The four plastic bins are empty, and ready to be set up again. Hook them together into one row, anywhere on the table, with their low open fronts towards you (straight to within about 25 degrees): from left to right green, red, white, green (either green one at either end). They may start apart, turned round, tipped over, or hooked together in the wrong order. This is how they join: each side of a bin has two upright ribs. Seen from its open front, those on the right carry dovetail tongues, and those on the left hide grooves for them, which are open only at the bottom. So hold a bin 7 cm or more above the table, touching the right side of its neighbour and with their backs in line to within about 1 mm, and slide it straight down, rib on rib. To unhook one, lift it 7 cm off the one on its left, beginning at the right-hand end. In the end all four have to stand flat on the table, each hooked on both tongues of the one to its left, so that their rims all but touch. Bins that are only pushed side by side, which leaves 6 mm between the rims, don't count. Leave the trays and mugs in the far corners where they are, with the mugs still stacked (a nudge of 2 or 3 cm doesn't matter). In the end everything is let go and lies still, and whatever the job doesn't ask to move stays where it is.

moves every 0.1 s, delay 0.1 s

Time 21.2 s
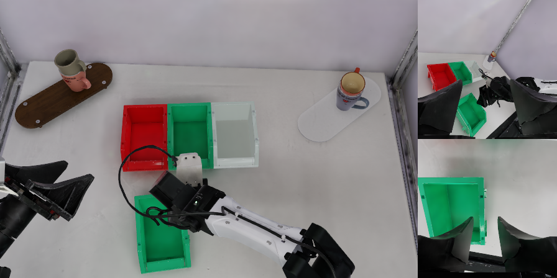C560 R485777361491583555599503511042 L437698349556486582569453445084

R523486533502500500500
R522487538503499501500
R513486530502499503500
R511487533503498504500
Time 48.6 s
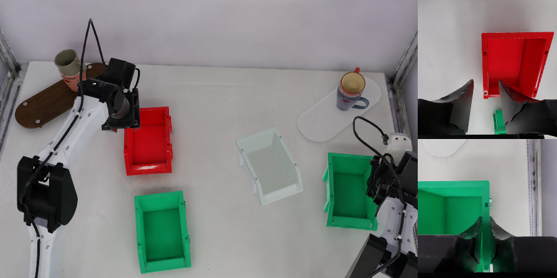C560 R600780380507567574599502489010 L443776420499590544600499505043

R498513498503495501491 L497498495498499502500
R497512500503495501491 L498498495
R496512501503494501491 L498499496
R495514501502494502491 L499499497
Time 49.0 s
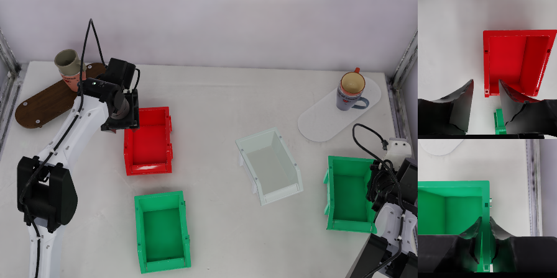C560 R601782379508565576599501489010 L442776419498591542600500505043

R494516500500494503491
R494513500500495503491
R494513500500495503491
R493514499500495503491
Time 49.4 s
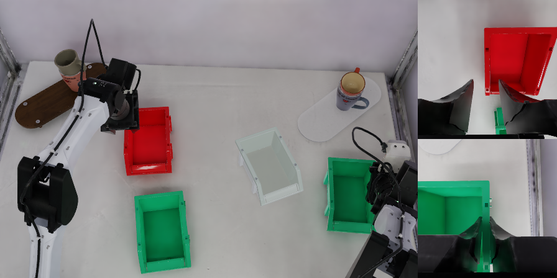C560 R601784380508564577599500490010 L442776418497591542600501505043

R493513499500495503533
R493512499499495503533
R493509499499495503530
R493510498498495503500
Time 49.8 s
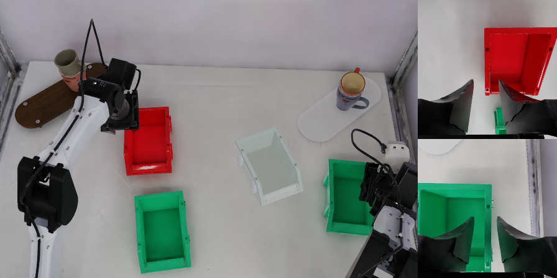C560 R601785380508562578599500490040 L442776418497591542600501506043

R493511497498495504500
R493511497498495504500
R493511497498496503500
R495508497498497502500
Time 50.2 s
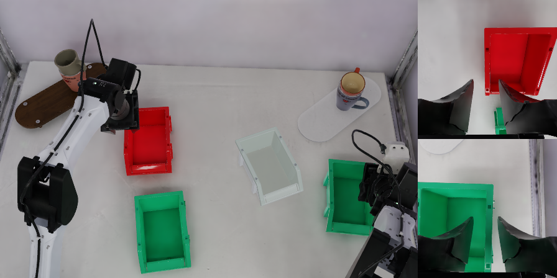C560 R601786380505563578600501492042 L442776418497591542600501506043

R496504497
R497503498
R498503498
R499503497
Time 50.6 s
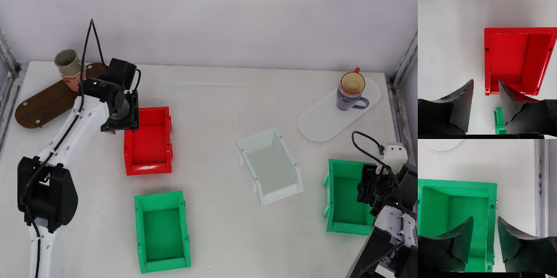C560 R600787380503563578600502495042 L442776418497591542600501506043

R499503497
R499502498
R500501498
R500501499
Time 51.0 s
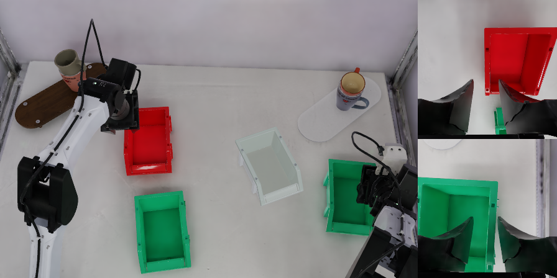C560 R599788380503563577600502495042 L442776418497591542600501506043

hold
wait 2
R501494498
R501488496
R501477492 L500499500
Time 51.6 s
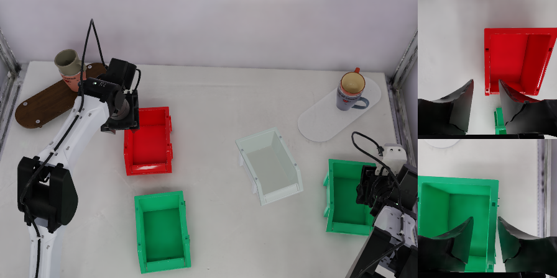C560 R599788379502565576600504495042 L442776418497591542600501506043

R502466491
R503462494503500498500
R504460497504500498500
R503464499504499498500
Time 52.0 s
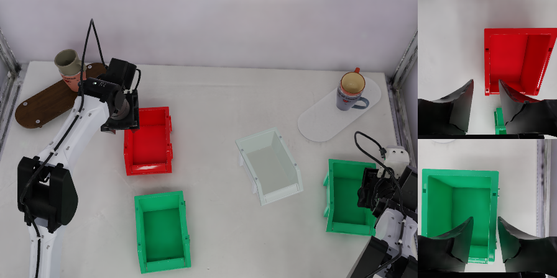C560 R599783375503566575600504493042 L442776418497591542600501506043

R502468498503499499500
R502469499503499498500
R502470500504499498500
R502474502504499498500
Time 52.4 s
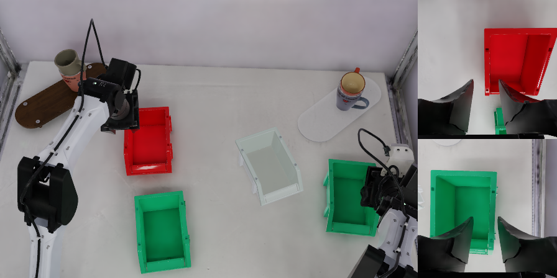C560 R599779373502567574600504493042 L442776418497591542600501506043

R503475502504499498500
R503474503505499498500
R503472503505499498500
R503470503506499497500
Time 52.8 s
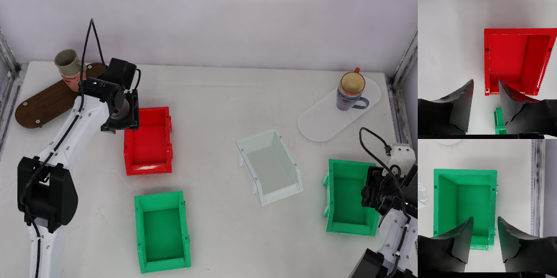C560 R598778372502568574600505493042 L442776418497591542600501506043

R503472504506499497500
R503476505505499497500
R503479506505499497500
R504480506505499497500
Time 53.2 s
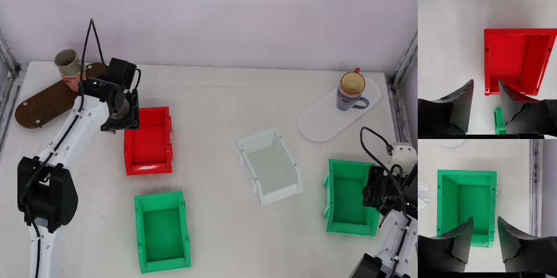C560 R598775372502567574600505493042 L442776418497591542600501506043

R504480506505499497500
R504480507505499497500
R503482506505499498500
R502487504504499498500
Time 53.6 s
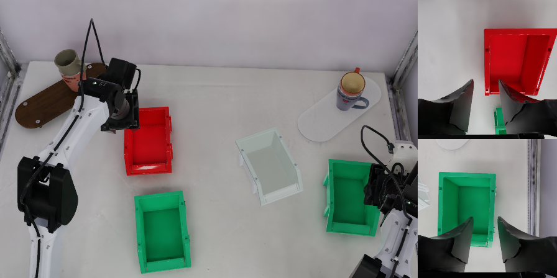C560 R599773372503566575600504493042 L442776418497591542600501506043

R500495501
hold
hold
hold
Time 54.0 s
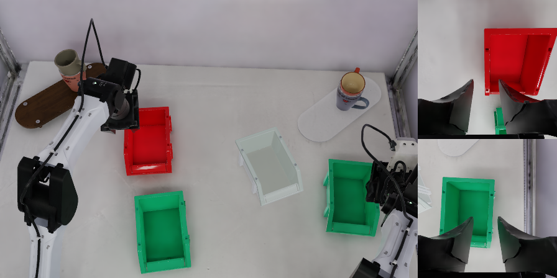C560 R599770373503564577600502494042 L442776418497591542600501506043

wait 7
L500506501
L501511503502500499500
L502522506
L502533508503500499500
L502534509503500499500
L502534511503500499500
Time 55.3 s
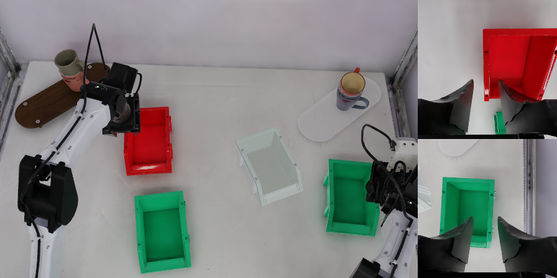C560 R599770373503563577600502494042 L442782418497591542600501505043

L502528511503500499500
L502526509
R500502500 L500523505500500500485
R500502500 L499518502500500500485
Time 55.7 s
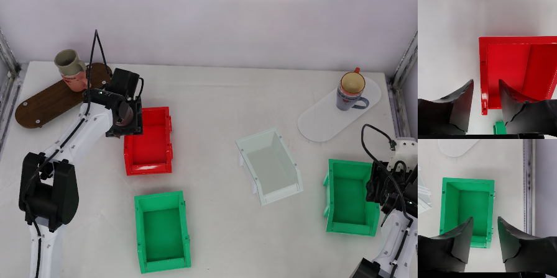C560 R599770373503563577600502494042 L443786421498589545600499505041

R500502500 L499514501499500500489
R500502499 L498513500
R500502499 L498512499
R500502500 L498512499
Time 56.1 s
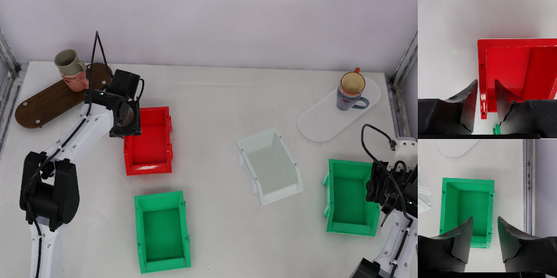C560 R599770373503563577600502494042 L443787422498589545600499505028

R500502500 L498512499499500501472
L497510499499500501472
L498506499499500501481
L498504500500500500490
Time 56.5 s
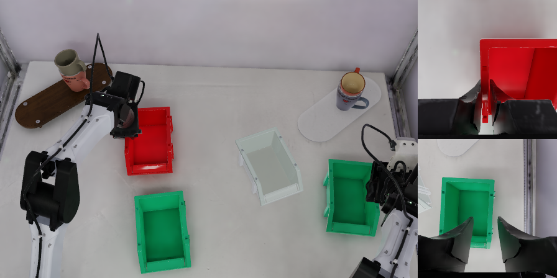C560 R599770373503564577600502494042 L443789421498589545600499505010

L498504500500500500490
L499504500499500500490
L498499498
L498494497
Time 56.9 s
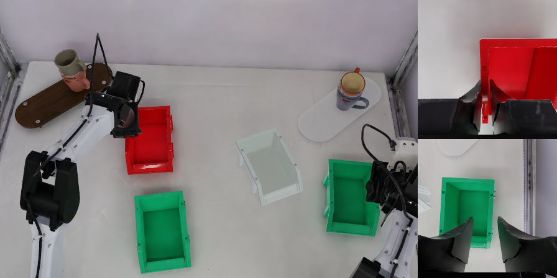C560 R599770373503564577600502494042 L444789422498589546600499505010

L497484497
L497474497
L497470497
L498466499
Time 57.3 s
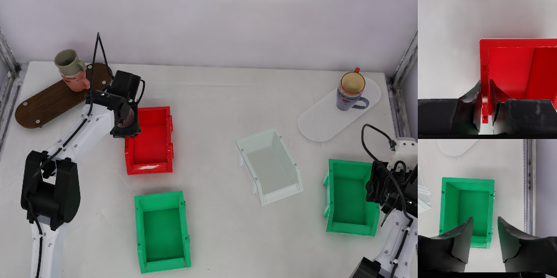C560 R599770373503564577600502494042 L443788421498590544600500505010

L499469501
L499475501
L499480501
L499482501
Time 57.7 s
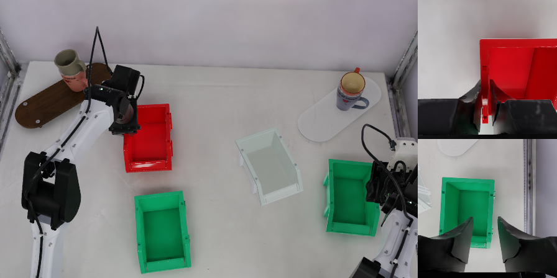C560 R599770373503564577600502494042 L443785421497591542600501505010

L499482503
L500482504503500499490
L500483504504500499490
L499486503503500499490
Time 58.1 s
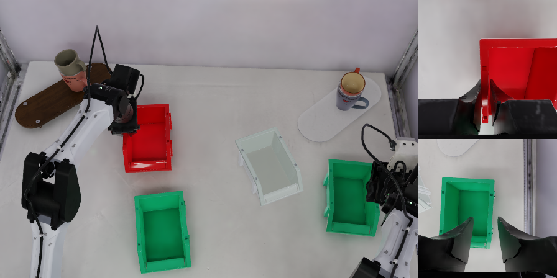C560 R599770373503564577600502494042 L443783421497591542600501505010

L499490501
L499490501
L500490501
L500492501
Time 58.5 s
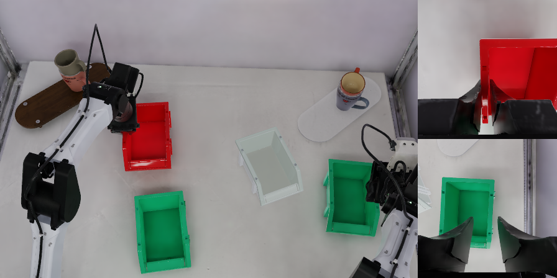C560 R599770373503564577600502494042 L443782421497590543600501506010

L500492501
L500493501
L500493501
L500493501
L500495501
L500498500
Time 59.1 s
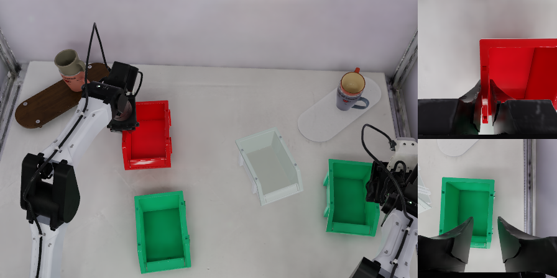C560 R599770373503564577600502494042 L443781421498590544600500505010

L501501500
L501502500
L501503500
L501503500
L501503500
L501503500
L500502500
L500502500
L500502500
L508503498
L516504496500502501490
L530506492501504501490
L542508489501505501490
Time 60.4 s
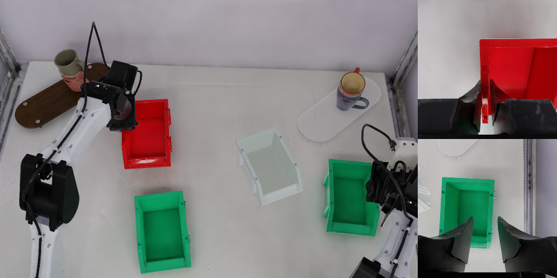C560 R599770373503564577600502494042 L443780421498590544600500505010

L541509489501505500490
L539511488500504501490
L532514490500502501490
L526516492
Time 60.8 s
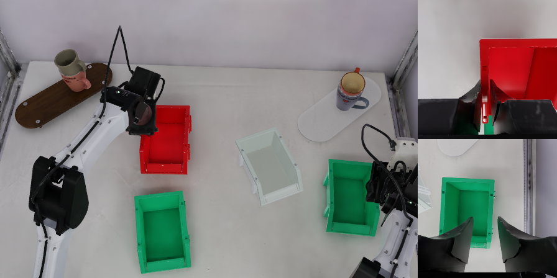C560 R599770373503564577600502494042 L457780418503589546600499495010

L520516494500499502490
L516520495
L513524496499499503490
L512527495498499503490
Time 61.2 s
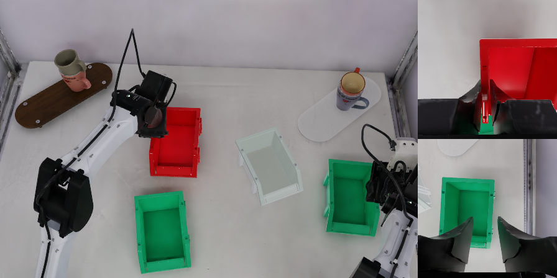C560 R599770373503564577600502494042 L464779416505588548600498493010

L508528495498498503490
L505529496497498503490
L503531497497498503490
L502530498497497503490
